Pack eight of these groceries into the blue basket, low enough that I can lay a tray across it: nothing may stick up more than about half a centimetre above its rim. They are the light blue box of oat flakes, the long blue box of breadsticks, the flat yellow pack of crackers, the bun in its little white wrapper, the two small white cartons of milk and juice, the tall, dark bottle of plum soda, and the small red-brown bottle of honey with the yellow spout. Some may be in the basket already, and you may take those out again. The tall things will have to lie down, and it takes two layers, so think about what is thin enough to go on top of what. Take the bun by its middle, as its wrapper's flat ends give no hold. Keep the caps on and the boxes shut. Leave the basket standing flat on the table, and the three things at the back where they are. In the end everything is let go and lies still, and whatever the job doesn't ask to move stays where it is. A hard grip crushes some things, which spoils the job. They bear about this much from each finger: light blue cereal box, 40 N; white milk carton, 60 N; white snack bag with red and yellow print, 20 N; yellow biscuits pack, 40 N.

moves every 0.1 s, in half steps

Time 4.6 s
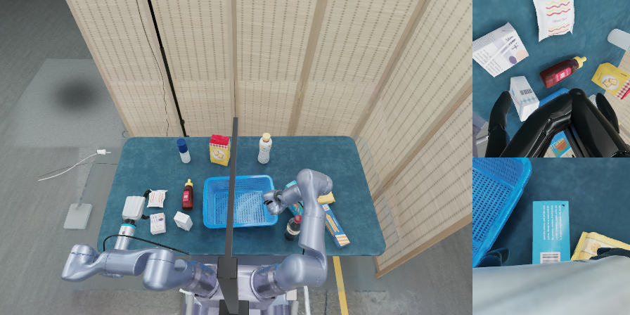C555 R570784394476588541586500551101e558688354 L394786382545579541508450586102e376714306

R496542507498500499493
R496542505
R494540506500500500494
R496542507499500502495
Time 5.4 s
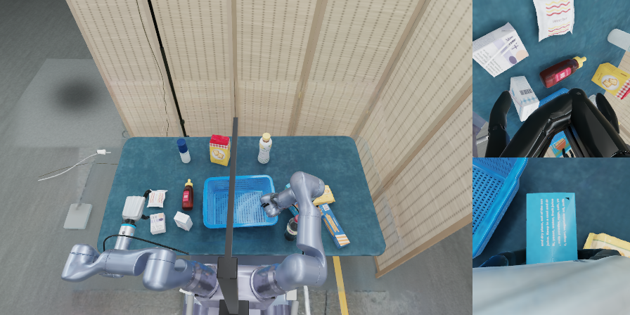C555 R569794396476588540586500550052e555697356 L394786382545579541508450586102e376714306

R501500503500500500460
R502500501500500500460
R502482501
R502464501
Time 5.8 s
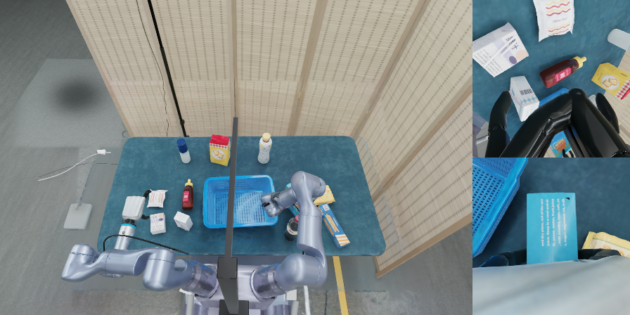C555 R569792395476589540586501550051e556695356 L394786382545579541508450586102e376714306

R499454504
R497454503
R499472504
R499490504
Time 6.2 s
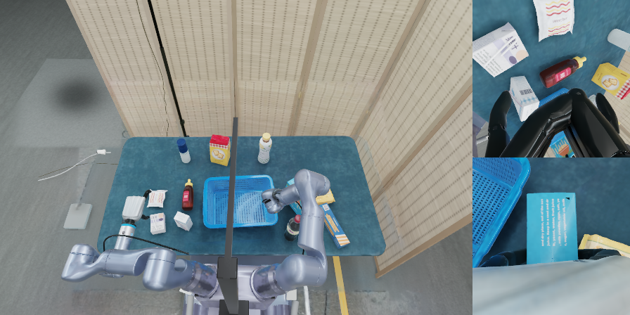C555 R569786396476588540586500550051e557689354 L394786382545579541508450586102e376714306

hold
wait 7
R501468503499506504490
R503438505497512510490
R493410510499518518490
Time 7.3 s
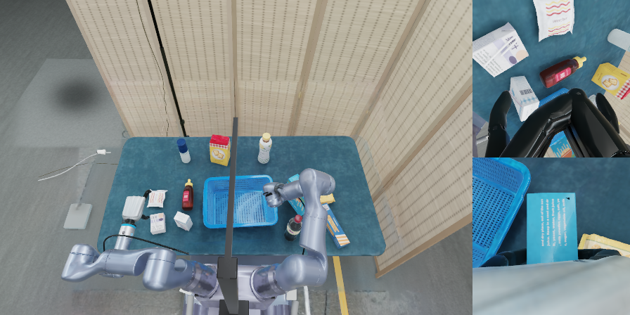C555 R569779396475588540588503547051e559684352 L394786382545579541508450586102e376714306

R483402507498522527490
R464414508498520533490
R450434506496516534490
R434462503493512536490
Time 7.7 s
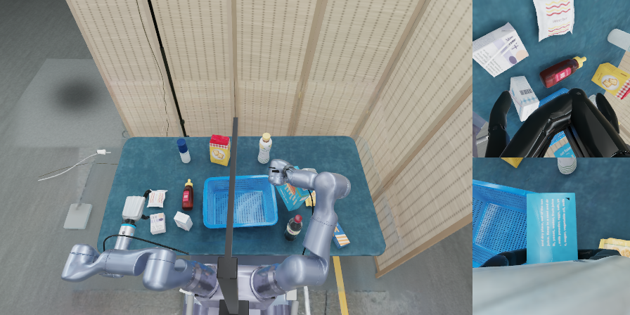C555 R561762397461583540591526533051e565670342 L394786382545579541508450586102e376714306

R428480503493510536490
R452494500495506524490
R456506501496506520490
R444514499494506525490
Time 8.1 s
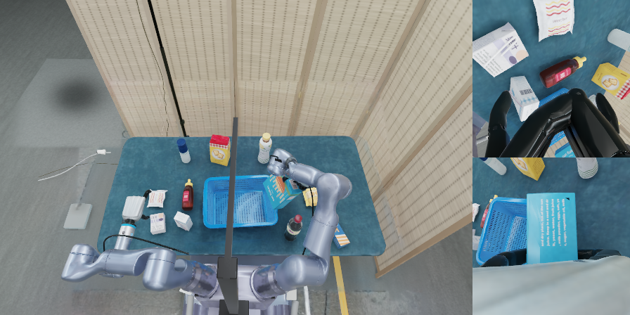C555 R550761397449576539586544527051e565670342 L394786382545579541508450586102e376714306

R442516499495502524490
R448522501494502521490
R441530501492504525490
R437532499492504525490
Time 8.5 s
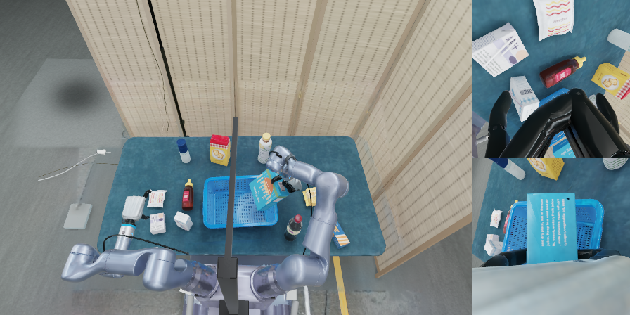C555 R538765397438569537578559523051e565674345 L394786382545579541508450586102e376714306

R441536501493506523490
R441542503493506523490
R439544502490506524490
R443546503490508524490
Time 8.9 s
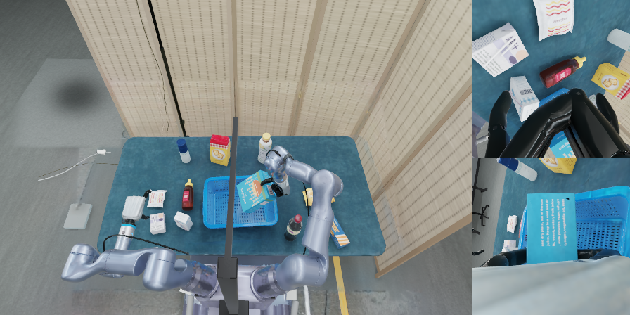C555 R527774398429560536568571516051e564681349 L394786382545579541508450586102e376714306

R444548504493508523490
R444550504493508523490
R445552508493510523490
R449554509495510524490
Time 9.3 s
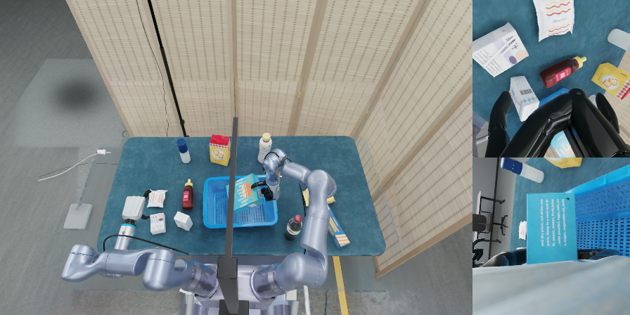C555 R516784399423550538557582508051e563691353 L394786382545579541508450586102e376714306

R449552509495510524490
R450552512495510524490
R448552511496508526490
R450554512498508527490
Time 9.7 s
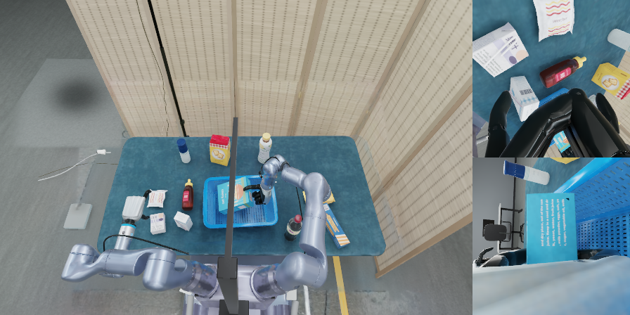C555 R506795401418538542543590502051e562702355 L394786382545579541508450586102e376714306

R452554512499506523490
R455556511500504521490
R466540508499502516490
R484536504500502508490
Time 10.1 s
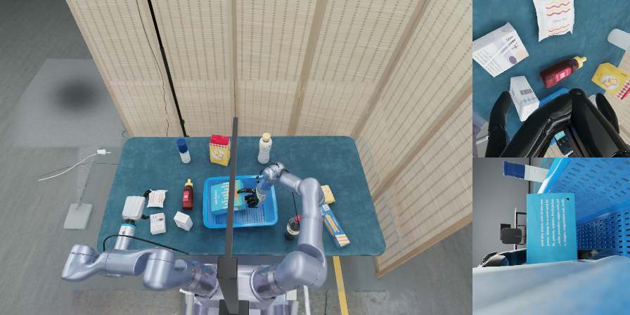C555 R499805403415529543532595500051e561714356 L394786382545579541508450586102e376714306

R492536504
R496536501
R499528502
R499514502501500503540
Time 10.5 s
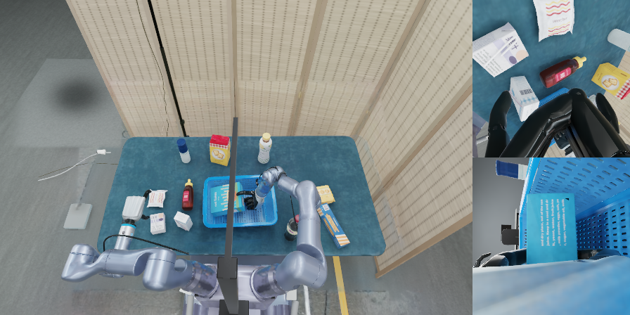C555 R498811403414528543531595500051e559718356 L394786382545579541508450586102e376714306

R499504502501500503540
R499502502502500501540
R499500502502500501525
R499500502500500500513
